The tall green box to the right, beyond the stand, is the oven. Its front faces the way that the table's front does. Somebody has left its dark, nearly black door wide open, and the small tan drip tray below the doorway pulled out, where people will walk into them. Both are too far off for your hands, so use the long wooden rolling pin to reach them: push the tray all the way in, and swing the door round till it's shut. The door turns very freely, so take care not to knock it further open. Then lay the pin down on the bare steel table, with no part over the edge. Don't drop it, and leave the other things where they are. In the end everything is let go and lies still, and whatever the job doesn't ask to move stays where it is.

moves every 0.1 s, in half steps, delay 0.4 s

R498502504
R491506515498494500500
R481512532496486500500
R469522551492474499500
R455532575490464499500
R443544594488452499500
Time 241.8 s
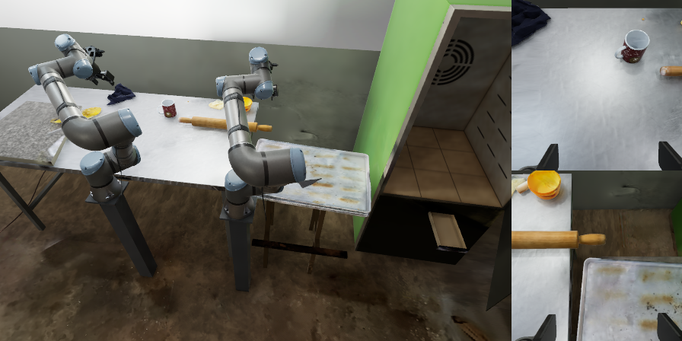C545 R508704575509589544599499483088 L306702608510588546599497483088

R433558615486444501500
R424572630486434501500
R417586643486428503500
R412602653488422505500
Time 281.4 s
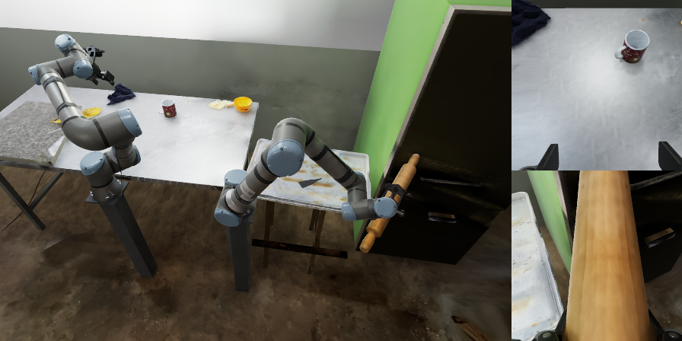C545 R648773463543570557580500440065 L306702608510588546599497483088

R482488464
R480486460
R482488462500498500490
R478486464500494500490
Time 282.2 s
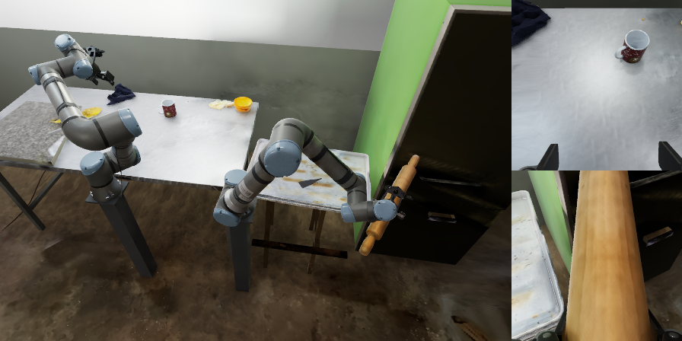C545 R646772458542570557580500440065 L306702608510588546599497483088

R471478473502480498490
R467476473500478498490
R469476475500480500490
R469476475500480500490
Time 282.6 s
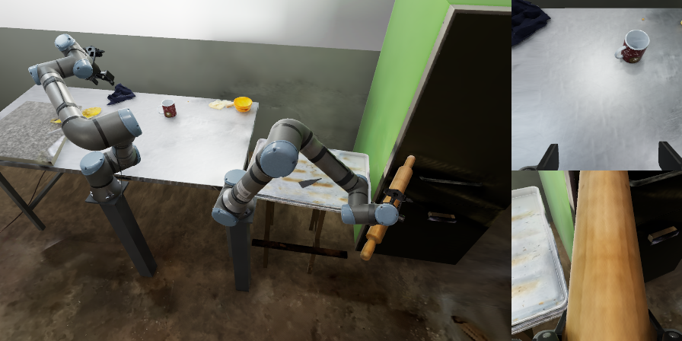C545 R643771454539570560584500445065 L306702608510588546599497483088

R472478477500480500490
R474478476500480500490
R474478478502482498490
R476480480502484498490
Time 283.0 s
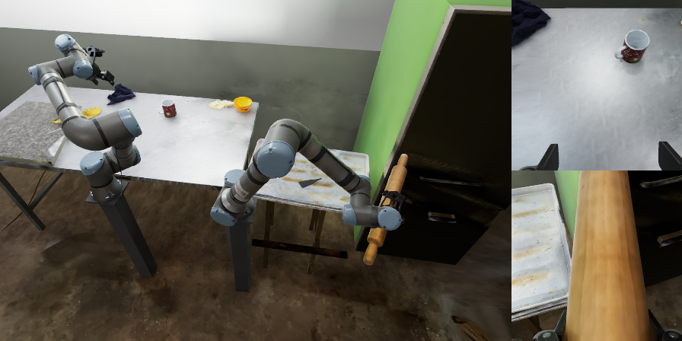C545 R639769451533570563588500453065 L306702608510588546599497483088

R483482486502488498490
R485474487502490498490
R487466487500490500490
R487458487500490500490
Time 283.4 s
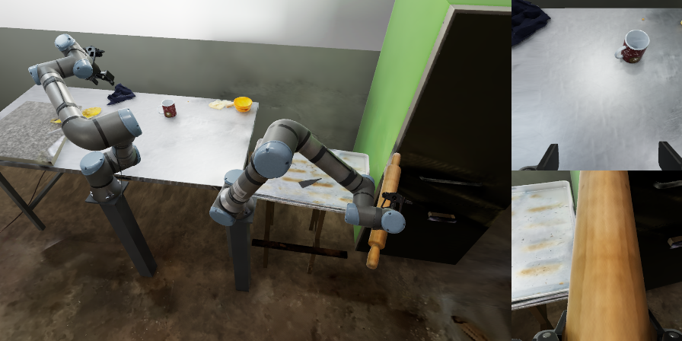C545 R636767448528570565592500460065 L306702608510588546599497483088

R489454491500492500490
R491452493
R495462494
R498472496
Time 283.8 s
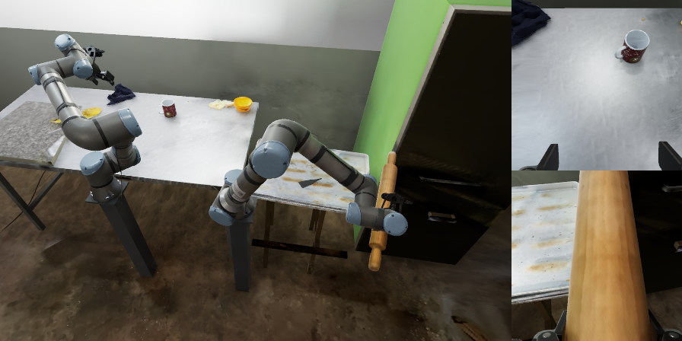C545 R634765447525570567593500464065 L306702608510588546599497483088

R500480498
R500488498
R500490498
R500494498
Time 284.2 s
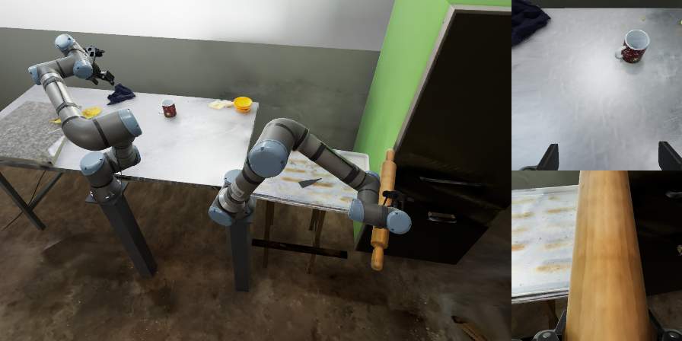C545 R633760446524570567594501467065 L306702608510588546599497483088

R500496498
hold
hold
hold
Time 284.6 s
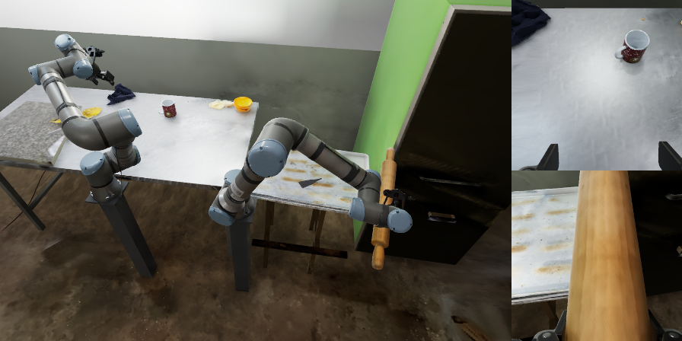C545 R633759446524570567594500467065 L306702608510588546599497483088

hold
R498498518500498500490
R491492569500490500490
R478484643502480500490
R452478730502466500490
R455480703502470500490
R421476759502462500490
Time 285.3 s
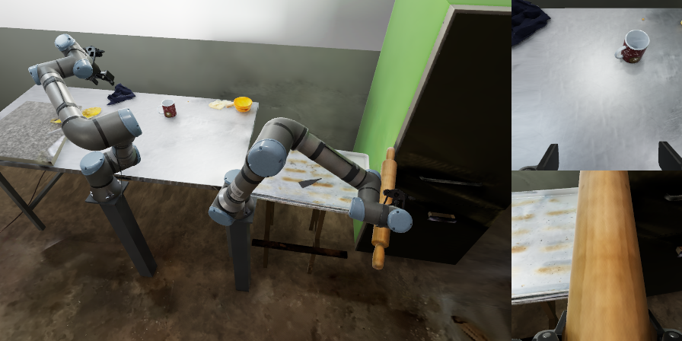C545 R633758447524570568594500467065 L306702608510588546599497483088

R432484695502470500490
R392482752502460500490
R410488694502468500490
R359486747502456500490
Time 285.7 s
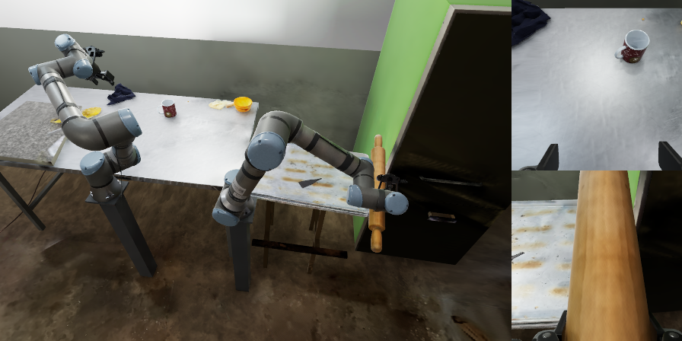C545 R628755470516569570598500479065 L306702608510588546599497483088

R384490688500466500490
R327490730502456500490
R360496672500466500490
R305498702502454502490
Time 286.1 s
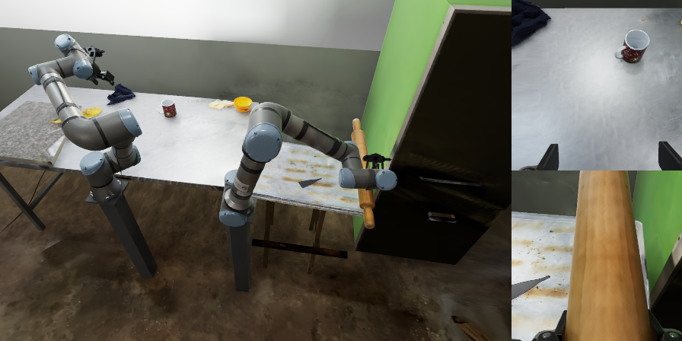C545 R617753497505569573600500493065 L306702608510588546599497483088

R346502650502464502490
R293506667502456502490
R257512664502450502490
R295510628502458502490
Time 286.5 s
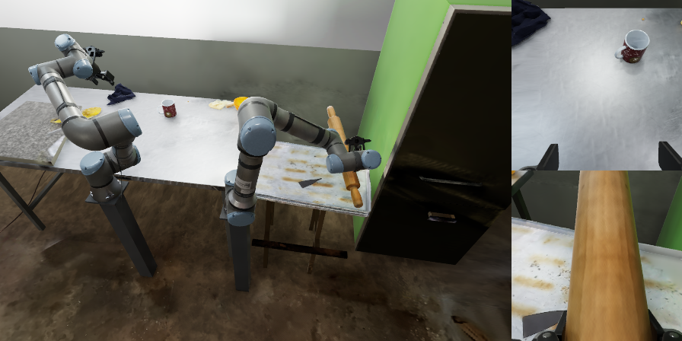C545 R600751522493568573600499510065 L306702608510588546599497483088

R276516616502456502490
R282520591502456502490
R294522574502460502490
R332520552502468502490
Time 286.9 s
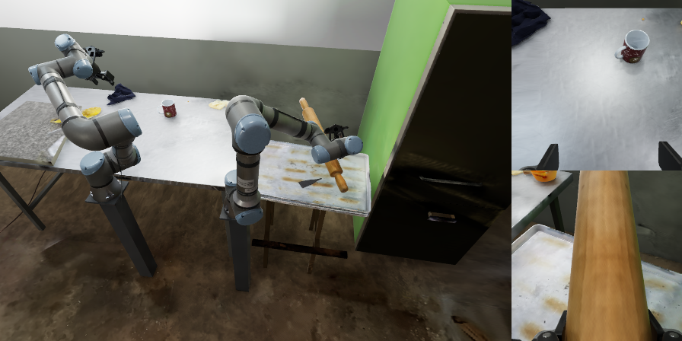C545 R575752543479567571596500528065 L306702608510588546599497483088

R384516531500478500490
R431510517500486500490
R463508508500492500490
R482506504
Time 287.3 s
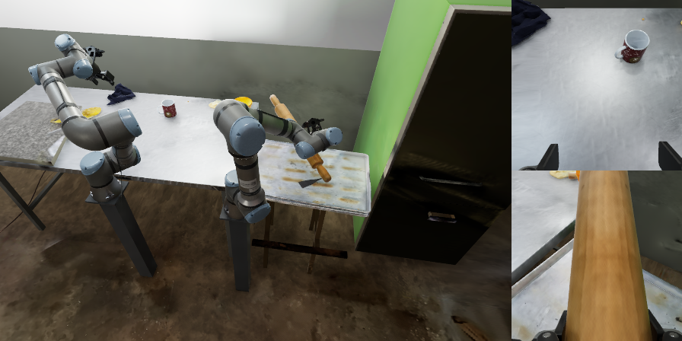C545 R550753553467566567590500544065 L306702608510588546599497483088

R492506501
R496504500
R498504500
hold
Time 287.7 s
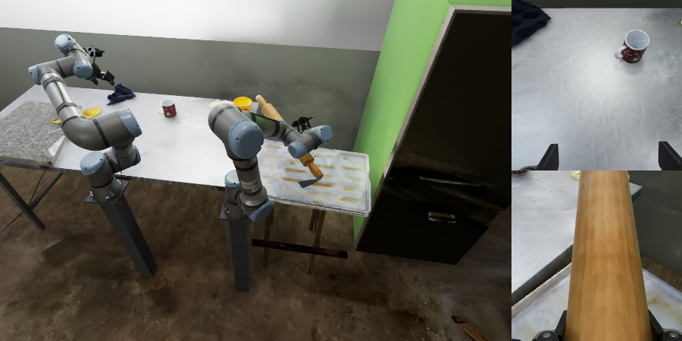C545 R542754555464566565587499549065 L306702608510588546599497483088

R496502504
R492506519498496500490
R482512540494492501490
R469518569492486499490
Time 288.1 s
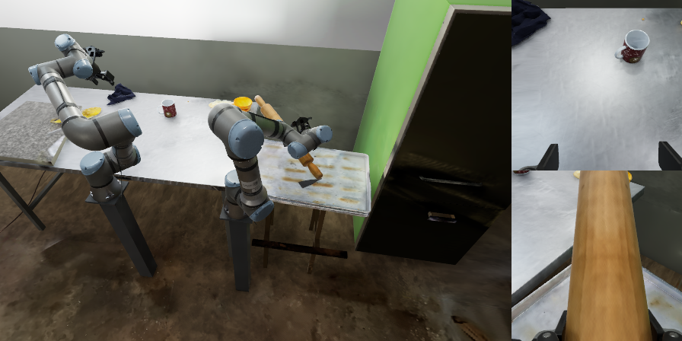C545 R541755556463566565587499550065 L306702608510588546599497483088

R451524599490480497490
R432530627487474495490
R406536654487470495490
R378544673485466493490
R345548688485462493490
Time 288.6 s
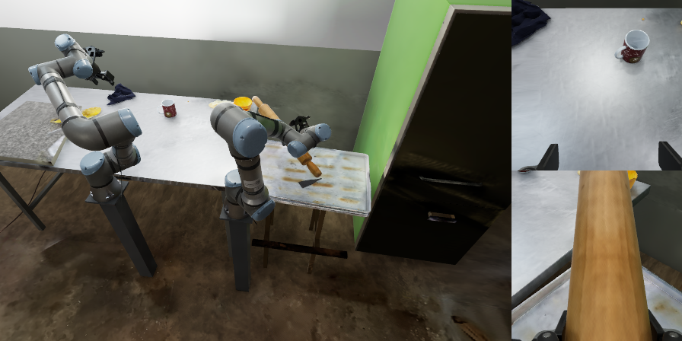C545 R538757561460568562584501553065 L306702608510588546599497483088

R310554697487460491490
R344542652491470493490
R318544650491468491490
R287546645493468491490
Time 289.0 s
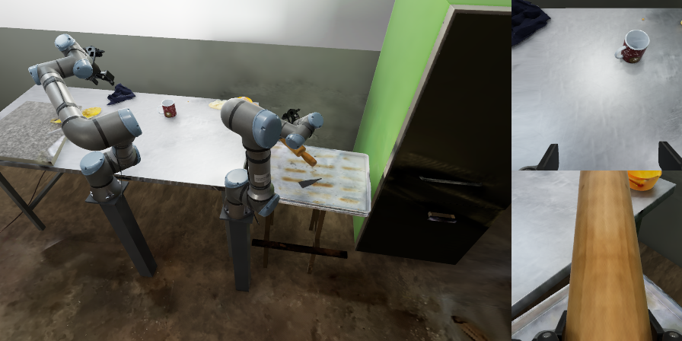C545 R526761580454572552577502564065 L306702608510588546599497483088

R324536613495474492490
R286542615495472492490
R251546606497470492490
R295536582497476494490
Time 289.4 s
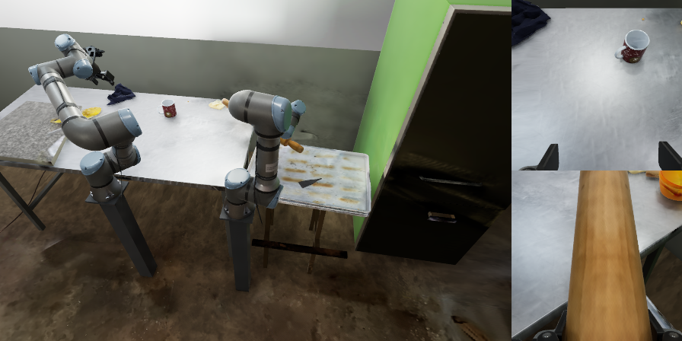C545 R505767599450576542566503575065 L306702608510588546599497483088

R258540576499474494490
R231544560501474494490
R281534543502478496490
R252538530502478498490
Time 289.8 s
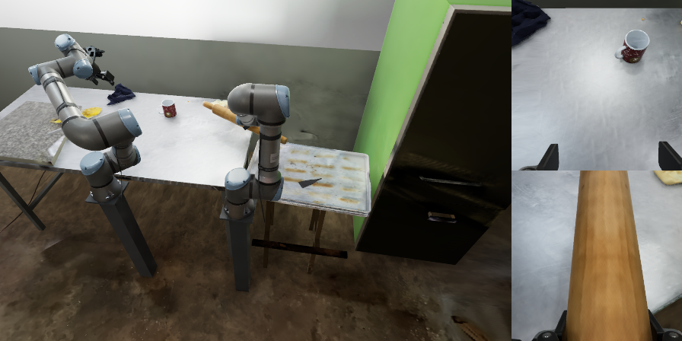C545 R478773613447578534557503582065 L306702608510588546599497483088

R236538511502476498490
R289530504502482500490
R274532490502480500490
R275532476502482500490
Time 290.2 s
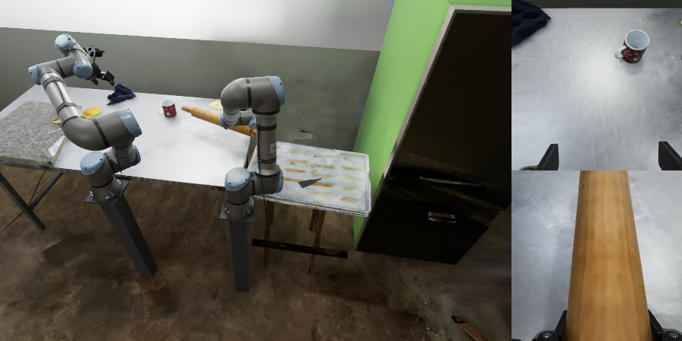C545 R450778619446579528548502588065 L306702608510588546599497483088

R271532464504482502490
R283530457504482502490
R317524457502484502490
R364518465502488502490
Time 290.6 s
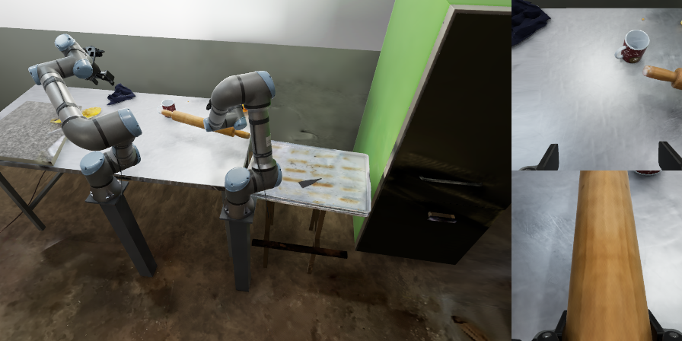C545 R422782619444579523540501592065 L306702608510588546599497483088

R412510478502494502490
R449504489
R474500497
R488498501
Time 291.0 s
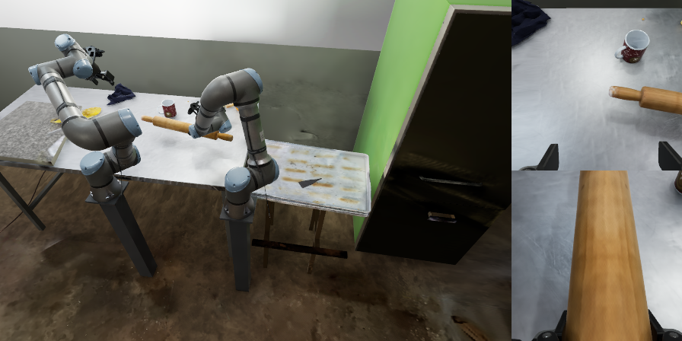C545 R397786614442579520533501594065 L306702608510588546599497483088

R494498503
R498498504
R500498504
hold
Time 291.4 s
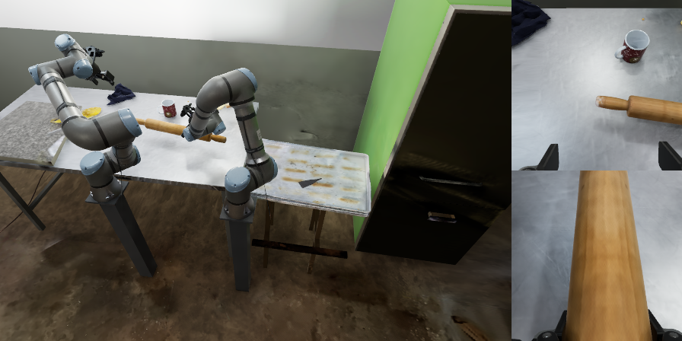C545 R391786612441578519531500595065 L306702608510588546599497483088

hold
hold
R502506500
R502512500
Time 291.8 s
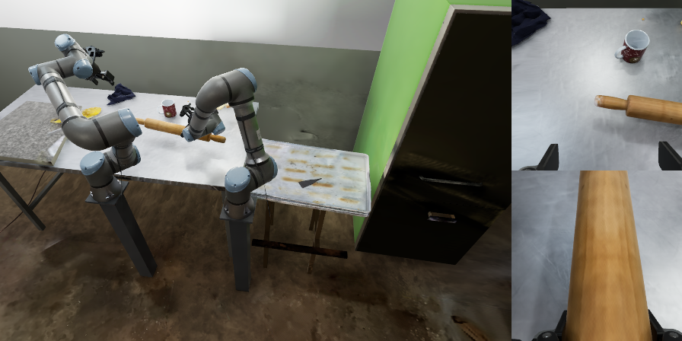C545 R390786612441578520532500595065 L306702608510588546599497483088

R502522500
R502532500
R502540500
R502544498
R502546498
R502546496
R502544496
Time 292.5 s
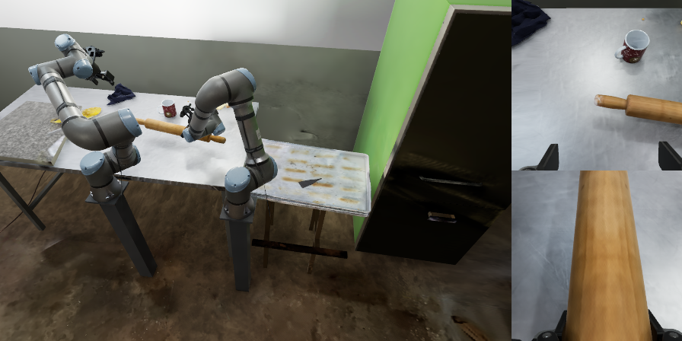C545 R390789613441578520532500595065 L306702608510588546599497483088

R502540496
R502536496
R502532496
R502526496
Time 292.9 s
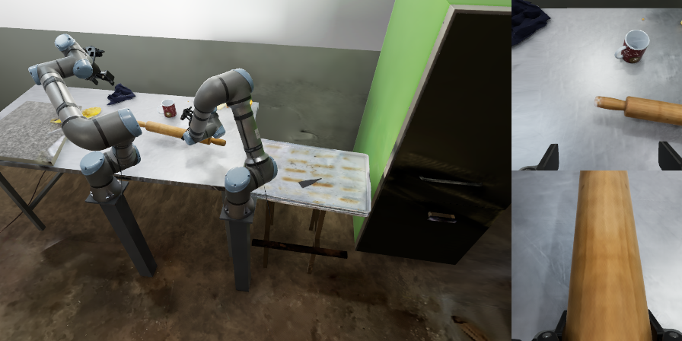C545 R391794613441578520532500595065 L306702608510588546599497483088

R502522496
R502516496
R502510496
R502506496498498500523
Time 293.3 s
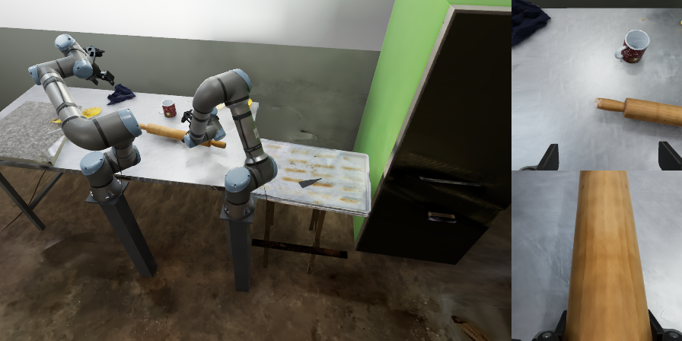C545 R391798613441578520532500595065 L306702608510588546599497483088

R502504498498498500523
R502502498498498500523
R502502498500500498523
R502502500500500498518
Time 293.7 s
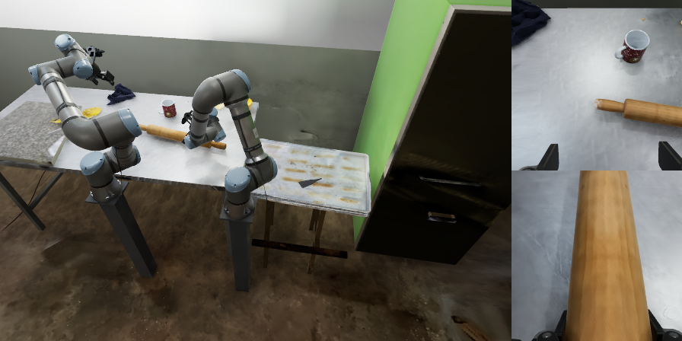C545 R391799613441578520532500595065 L306702608510588546599497483088

hold
R502496500
R502488498
R506478497
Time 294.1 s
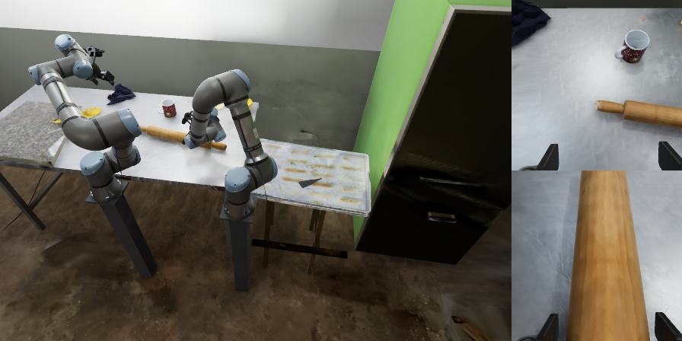C545 R391799612441578519531500595087 L306702608510588546599497483088

R508468495
R512462495
R514458495
R516456494
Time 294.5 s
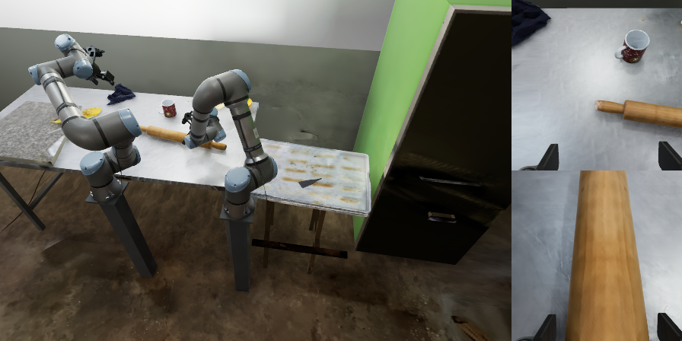C545 R391799612441579519531500595087 L306702608510588546599497483088

R516454494
R516454494
R516452494
R512452497
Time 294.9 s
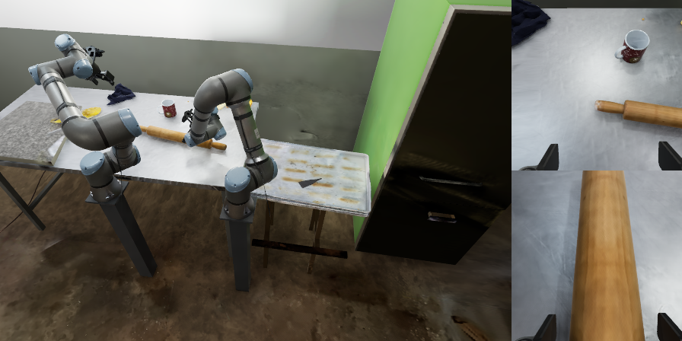C545 R392794612441579519531500595087 L306702608510588546599497483088

R508452497
R504458498
R502462500
R500472500
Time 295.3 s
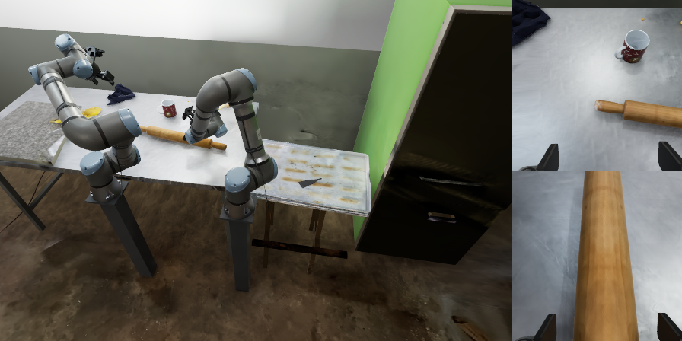C545 R394789611441579519531500595087 L306702608510588546599497483088

R500480502
R500488502
R500492502
R500494502
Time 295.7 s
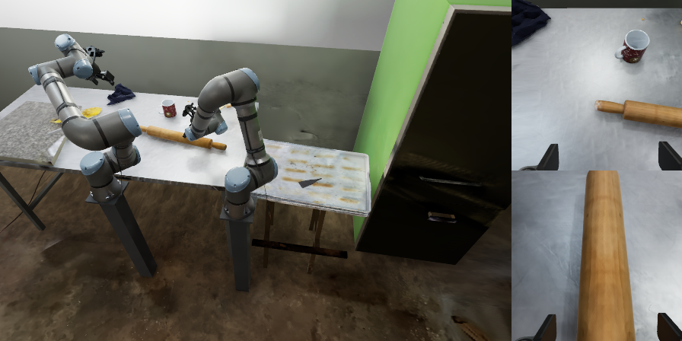C545 R395784611441579519531500595087 L306702608510588546599497483088

R500496502
hold
hold
hold
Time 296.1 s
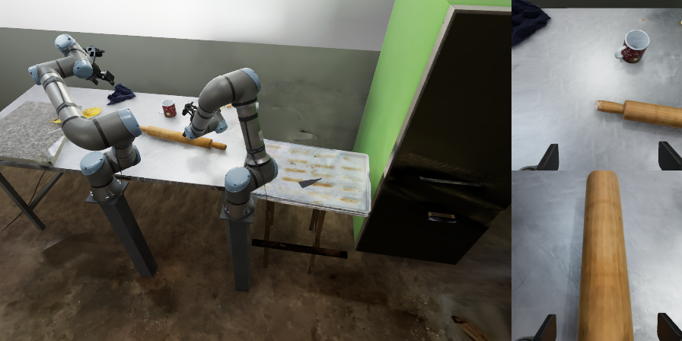C545 R395783611441579519531500595087 L306702608510588546599497483088

hold
hold
hold
hold
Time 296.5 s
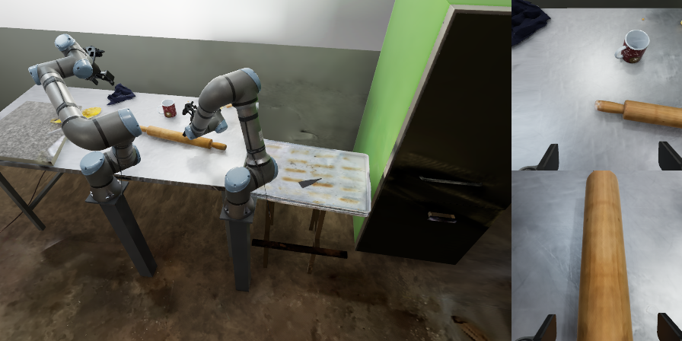C545 R395783611441579519531500595087 L306702608510588546599497483088

hold
hold
hold
hold
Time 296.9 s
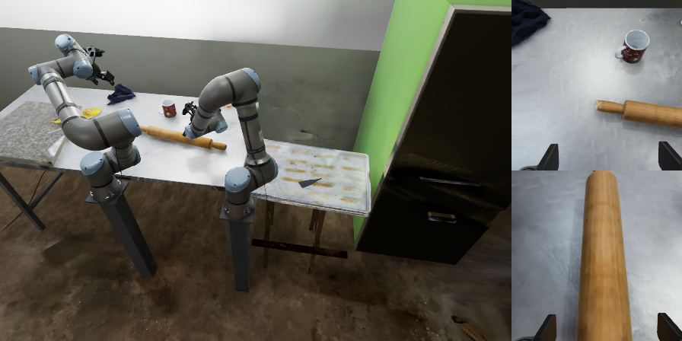C545 R395783611441578519531500595087 L306702608510588546599497483088

hold
hold
hold
hold
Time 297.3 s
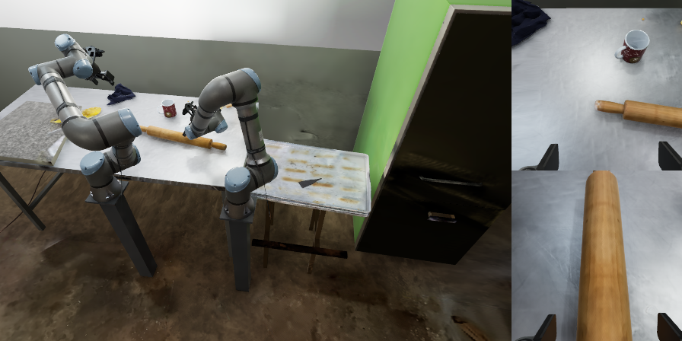C545 R395783611441578519531500595087 L306702608510588546599497483088

done
